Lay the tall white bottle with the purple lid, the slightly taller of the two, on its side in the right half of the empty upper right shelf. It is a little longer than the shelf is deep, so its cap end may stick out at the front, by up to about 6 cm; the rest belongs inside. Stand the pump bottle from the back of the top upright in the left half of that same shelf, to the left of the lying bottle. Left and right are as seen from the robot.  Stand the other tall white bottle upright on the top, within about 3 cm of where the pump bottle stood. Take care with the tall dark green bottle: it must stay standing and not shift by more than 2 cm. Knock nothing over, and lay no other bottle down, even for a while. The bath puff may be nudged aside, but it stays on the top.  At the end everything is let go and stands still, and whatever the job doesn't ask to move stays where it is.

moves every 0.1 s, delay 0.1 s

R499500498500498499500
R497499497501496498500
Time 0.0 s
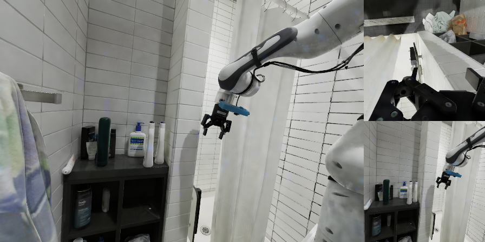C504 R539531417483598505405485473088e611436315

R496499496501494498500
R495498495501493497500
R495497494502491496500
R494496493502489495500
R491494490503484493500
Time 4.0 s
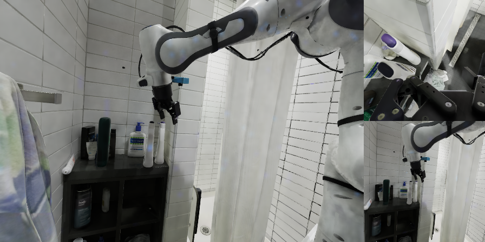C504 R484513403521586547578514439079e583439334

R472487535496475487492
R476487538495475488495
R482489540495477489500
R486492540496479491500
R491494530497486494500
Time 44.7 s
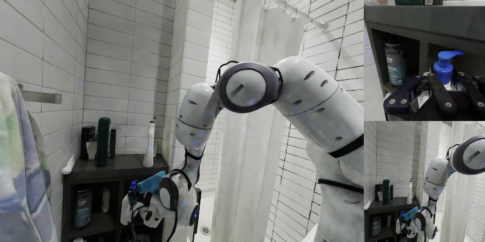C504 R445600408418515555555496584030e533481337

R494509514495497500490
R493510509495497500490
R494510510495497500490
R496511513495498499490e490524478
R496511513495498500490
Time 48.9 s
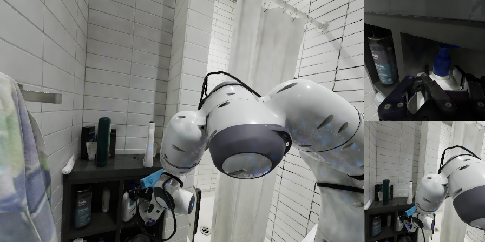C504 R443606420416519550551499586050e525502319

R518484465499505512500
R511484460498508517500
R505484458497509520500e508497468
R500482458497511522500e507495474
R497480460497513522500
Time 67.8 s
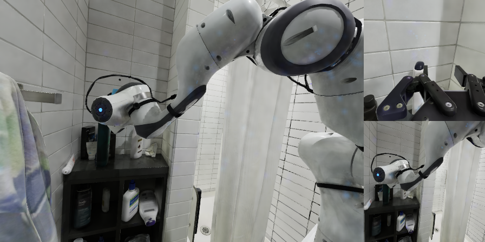C504 R447512430504508600600499496055e546461321

done
